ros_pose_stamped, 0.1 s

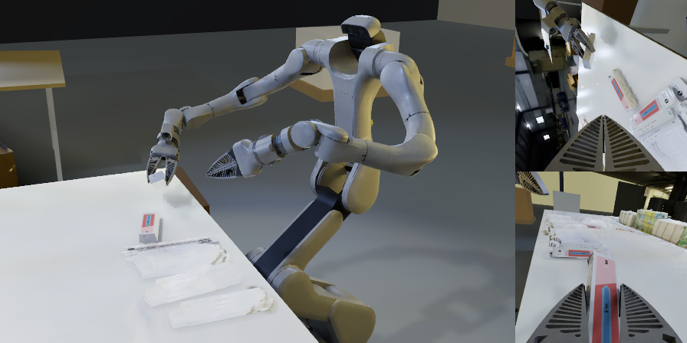R 340 -303 99, 58 73 -36, 81 -58 13, 53. L 338 45 226, 44 -77 -47, -8 49 -87, 0. Base. Camera 1161 1427 816, -55 -76 -34, -81 58 0
right_pose: {position: {x: 0.3401, y: -0.3031, z: 0.0993}, orientation: {x: -0.715, y: -0.411, z: -0.526, w: 0.209}}
right_gripper: {position: 0.0534}
left_pose: {position: {x: 0.3382, y: 0.0450, z: 0.2257}, orientation: {x: -0.146, y: 0.844, z: -0.485, w: 0.176}}
left_gripper: {position: 0.0000}
base: {forward: 0.0000, left: 0.0000, turn_left: 0.000}

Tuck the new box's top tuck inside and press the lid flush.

right_pose: {position: {x: 0.3397, y: -0.3337, z: 0.0944}, orientation: {x: -0.728, y: -0.413, z: -0.511, w: 0.198}}
right_gripper: {position: 0.0430}
left_pose: {position: {x: 0.3380, y: 0.0450, z: 0.2255}, orientation: {x: -0.146, y: 0.844, z: -0.486, w: 0.175}}
base: {forward: -0.0002, left: -0.0001, turn_left: 0.000}
